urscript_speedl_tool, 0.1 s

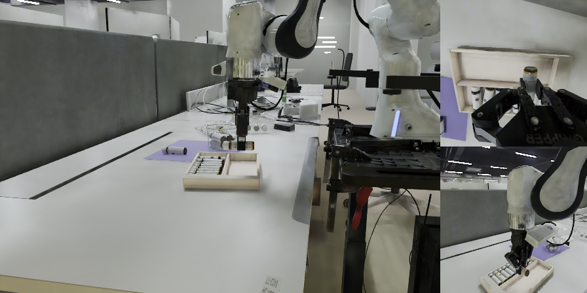R 54 217 1105, -1 100 2, -4 2 -100, 23. Camera 306, 0 20 98, 100 0 0

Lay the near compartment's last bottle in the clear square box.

speedl(in_tool([0.006, -0.138, -0.026, 0.01, 0.00, 0.29]), a=5)
rq_move(255)
